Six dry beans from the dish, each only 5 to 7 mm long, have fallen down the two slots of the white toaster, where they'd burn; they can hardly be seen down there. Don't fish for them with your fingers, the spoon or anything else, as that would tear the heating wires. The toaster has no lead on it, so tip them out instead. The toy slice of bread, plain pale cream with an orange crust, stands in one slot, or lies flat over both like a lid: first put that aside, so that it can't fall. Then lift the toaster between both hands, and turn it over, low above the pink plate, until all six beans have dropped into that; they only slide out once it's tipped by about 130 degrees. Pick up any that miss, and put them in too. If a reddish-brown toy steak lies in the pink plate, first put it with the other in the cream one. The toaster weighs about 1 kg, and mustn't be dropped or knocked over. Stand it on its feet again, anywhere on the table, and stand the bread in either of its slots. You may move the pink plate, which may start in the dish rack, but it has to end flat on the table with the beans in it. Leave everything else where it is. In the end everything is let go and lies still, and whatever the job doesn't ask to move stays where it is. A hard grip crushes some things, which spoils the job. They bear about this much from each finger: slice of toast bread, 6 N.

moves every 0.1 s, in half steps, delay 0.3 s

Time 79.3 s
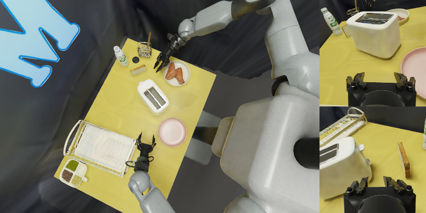C581 R493709347440561448457531585039e601597367 L480709240507564576593523473079e531639118

R515504491 L487502515500506500500
R515506493496502502500e516512501 L489502515500506502500
R515502491494502504500 L489504521498510502500
R519506485494502504500 L486502529500512500500
R519506485494500504500 L484504527500510500500
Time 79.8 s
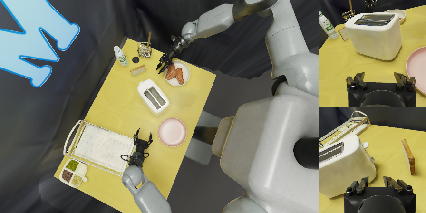C581 R497710344438556445457534584039e604600367 L476709245513564576591524465079e526645125

R519504483492500503500 L484506523498510502500
R519504485492500503500 L486504525498512502500
R517506489494502504500 L489502521500508500500
R515504487494502504500 L487504521500508500500
R517504483494500504500 L489508521498510500500
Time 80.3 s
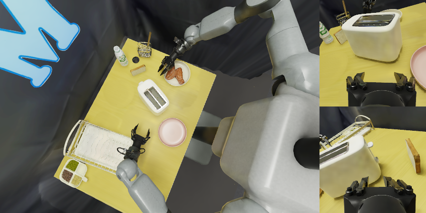C581 R500711341436551443456536582039e607602367 L474710251519565573586524456079e520649134

R517504481494500504500 L486506527498510500500
R517504481494502504500 L486506525498510500500
R517504479494502504500 L484506525498510502500
R519504481494500504500 L484506525498512502500
R517504485494500504500 L489504521498510500500
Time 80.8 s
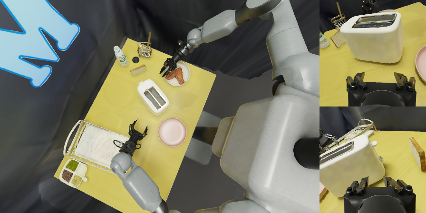C581 R504711338433545441455538581039e609604367 L471711257526566571582524448079e515651143

R515502485494502504500 L486504523498508500500
R515504483494502504500 L486506523498510500500
R515504479494502504500 L486506527498512500500
R517504479494500504500 L484506525498510502500e467480538
R517502479492500503500 L484506523498510502500e468476534
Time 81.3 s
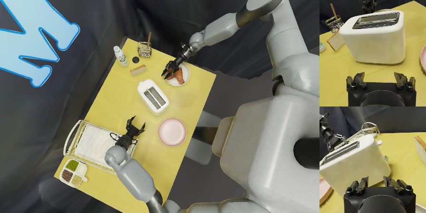C581 R507712334431540440454540579039e610606367 L468711263532567567577524440079e509651153

R515502481494500504500 L485506519498510502500
R515504483496502502500 L489506521498508500500
R511502489 L493504512
R509502491496500502500 L493504512498506500500
R509502491496500504500 L493506512498508500500e478476525
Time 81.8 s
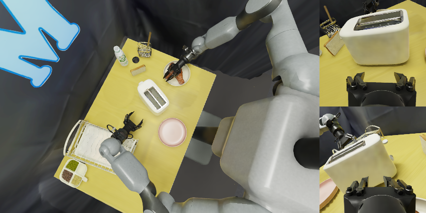C581 R510712330430535438453542577039e611608367 L465712270537568563570524433079e502648163

R511504489 L491502517498506500500e476474524
R509504489496500502500 L489506509498504502500
R509502489e512512499 L493504512500506500500
R509504491496500502500e514512499 L495504510
R506500494 L493502510498504500500e485480519
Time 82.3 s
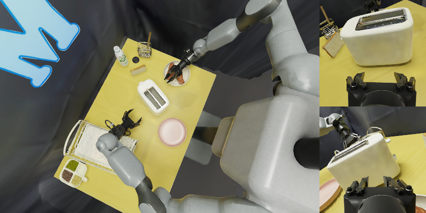C581 R512712328429532438452543576039e612609367 L463713273540569561567523430079e498645169

R508502495 L495502508e483476515
R506502494498502502500 L493502508498504502500
R507502492 L495504508
R509502491 L495504508500504500500
R507500492498500500500 L496504506
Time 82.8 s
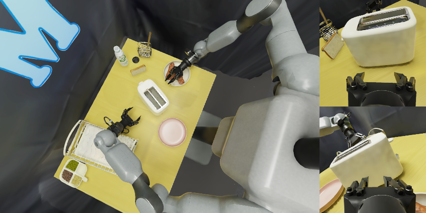C581 R513713326428529437452544576039e614611367 L462713276542569559564523427079e495642174

R506500494496500502500 L493502508498504500500e487480519
R509502493 L495502508e487478519
R507504492e514512497 L493502508498504502500
R505502492498500502500e516512497 L496504506
R506500496 L495502508500504500500
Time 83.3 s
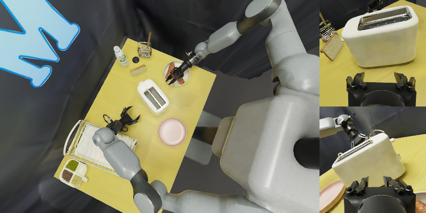C581 R514713324427527437452545575039e614611367 L461714278544569557562523425079e494640179

R508504499 L498502504
hold
hold
hold
hold
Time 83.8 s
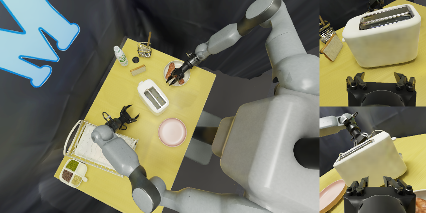C581 R515713323427526437451546575039e616613366 L460714280545569556560523423079e493638183

R494506494502498502460 L508508505500500498500
R487514489504494504460 L513514511500500496500
R485516487504492504471 L515516511
R485516485504492504491 L515516511500502496500
R485520485504492506500 L515518513500500494500
R481522481504490506500e481534491 L519522515500500494500
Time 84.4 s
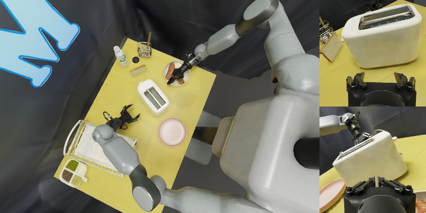C581 R514714322428525436449543574005e614615366 L461716281546569556560522423079e493639184

R481522483504492504500e485534491 L517522511500500494500e499498516
R481518483504492506500 L519520511502500494500e499496516
R483518481504490506500 L517520511
R479518479504490506500 L519518515500502496500
R483512485504494504500 L515512513
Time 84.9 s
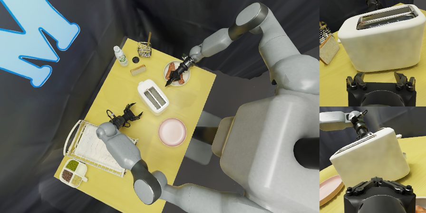C581 R510719319431524432442538572000e609621364 L466720284550566557561520423079e494640189

R483508483504494504500e495520492 L517506513500500496500
R479504483504492506500e495522492 L517504511500500494500
R479502487502494504500 L519504513
R483504485 L515502513
R485502485 L513500511
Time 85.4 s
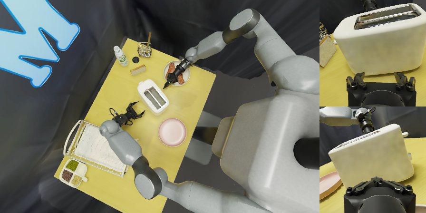C581 R506721315435523428435532569000e604625363 L469723287553564556560519422079e495640192

R483500487 L515500511
R485498487e506510496 L513500511e494492494
R485494487e510512497 L511500511e494490496
R487492489498502502500 L507498509502500500500
R489490491 L509494511
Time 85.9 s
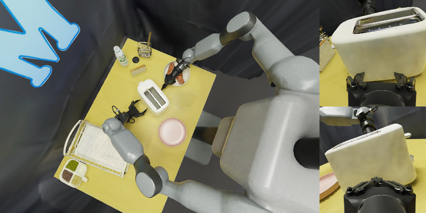C581 R502722313436523426433531568000e602628361 L473722290554563557561518422079e495641193

R485488489498500504500 L509494511
R483482487 L511490513504502498500
R479478487498500506500 L513488517
R479476485498500506500e506510496 L515486519
R479474483498500506500e508510497 L517486521
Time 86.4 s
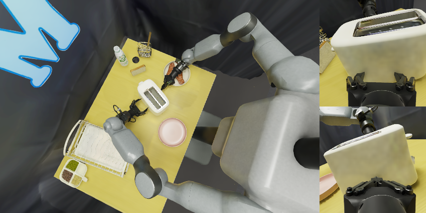C581 R501722312436523427434531568000e604629361 L475722292553562557561519423079e495640192

R479470481496500506500 L520482523506504498500
R479468481496498506500 L522478526506504498500
R479462481496498506500 L526470528508504497500e492488497
R479452481495498508500 L528462530508504497500e490486493
R479450481495498508500 L526460528508504499500
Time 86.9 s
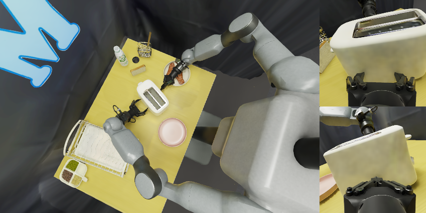C581 R500721311436523427434531568000e605630361 L474722291553563557561518423079e494640191

R479454481496498506500 L528460528508504499500
R481456481496498506500e512498501 L530462528508504497500
R481456481495498508500e512500501 L530464528508504497500
R481462483495500508500 L530468530508504497500
R481470483498500506500 L528474530508504497500
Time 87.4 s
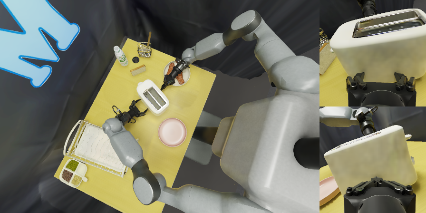C581 R501717310437523426433531567000e607628362 L475718290553563557561518423079e493638188

R479474485498500506500 L528476532508504497500
R477472484496498506500 L526478532508504497500
R477472484496498506500 L526478532508504497500
R477472484496500506500 L526478532508504497500
R477474484497500508500 L526478532508504497500
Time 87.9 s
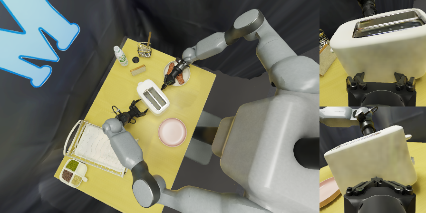C581 R501715310436523426433531567000e609628362 L475717290553562557561518423079e493637186

R477474484497500508500 L526478532508504497500
R477472482496500506500 L526478530508504497500
R479472483496500506500 L526478530508504497500
R479468481496498506500 L530474530508504497500
R481464479495498508500 L534470530508504497500
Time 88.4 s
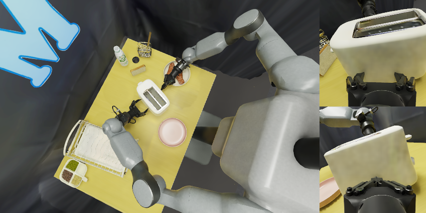C581 R501715310437523426433531567000e609628362 L475717290553562557561518423079e493637186

R486456477495496508500 L538464525508504495500
R488452473496496506500 L541458523510502495500
R492450471496496506500 L545456517510502495500
R496450470498496506500 L549456513510502495500
R500456468498496504500 L553456514510502495500
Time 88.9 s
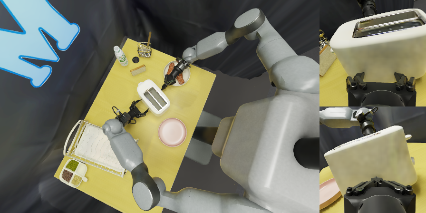C581 R502714309437522426432532567000e610627363 L476715289553562558562518424079e492637183

R498458470496496504500 L553458514510502495500
R498464470496494506500 L551464514511502493500
R500468470496494506500 L551468514511502493500
R498470468496496504500 L551472514510502495500
R498472468496496504500 L549472513510502495500
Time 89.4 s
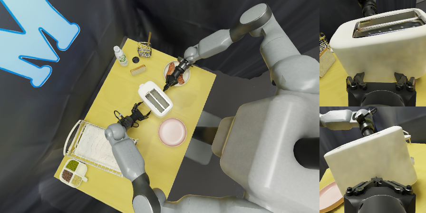C581 R505709306439523424431532565000e614623364 L480711284552561560565518426079e493636172

R496472472496496506500 L547472515510502495500
R496474472496496506500 L547472517510504495500
R494474472496496506500 L545470517510504495500
R494474472496496504500 L545472517510504495500
R494474474498496504500 L543472519508504495500
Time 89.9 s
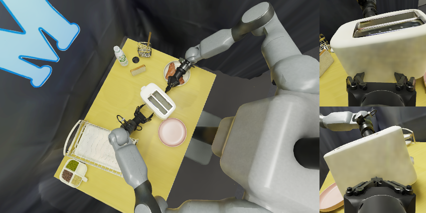C581 R509708303441523422430533563000e615622364 L485710281551559563568518429079e494637165

R494474474498496504500 L543472519508504495500
R490472475496496506500 L541472521510502495500
R490474475496496506500 L541474521510502495500
R490474475496498506500e502506498 L541474521508504495500
R490474475496498506500e504506498 L539472521508504495500
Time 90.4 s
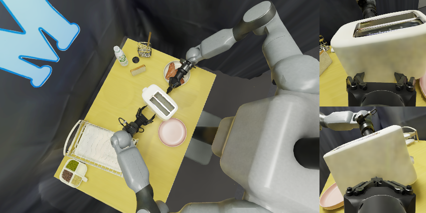C581 R511708301443524421429534562000e616621364 L487710278551558564569518430079e496636160

R490472475496498506500 L539472521510504495500
R490472475496496506500 L539472521510504497500
R488474477496498506500 L535472522508504497500
R488474477496498504500 L534472524508504497500
R488472475496498504500 L537472523508504497500
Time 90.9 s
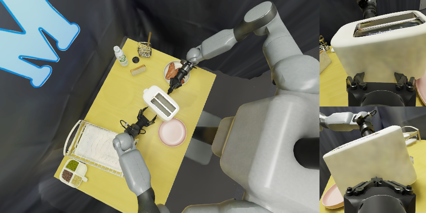C581 R513708300444523421428534561000e617621364 L489709276550556566570518431079e497637157

R488472477496496506500 L535474522508504497500
R486472477495496508500 L533474522510504497500
R488472475496496506500 L535474522510504495500
R486474477496498506500 L533474522508504497500
R488472475496498506500 L535472522508506497500
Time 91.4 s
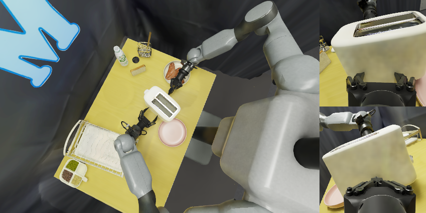C581 R514707299445524420428535560000e618621364 L491709275550556566571518432079e498636155

R488472475496498506500 L535472522510504497500
R488474475496496506500 L535472522510504497500
R488476475496496506500 L535474522508506497500
R490476477496498506500 L535472522508506497500
R488476477498498506500 L534472524508506497500
